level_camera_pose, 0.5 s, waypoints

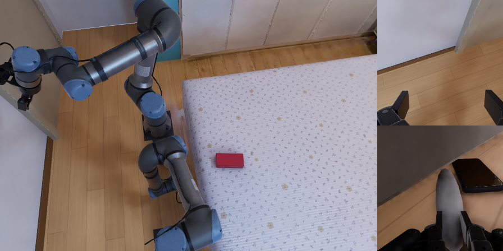R 98 1732 274, 68 33 -66, -71 3 -71, 24. L -645 862 579, -46 88 10, 16 -2 99, 88. Camera 1228, 0 88 47, 100 0 0
R524933319568533434429503429024 L339716395454588510516498599088

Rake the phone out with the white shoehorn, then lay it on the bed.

R522930319575532442438500421000
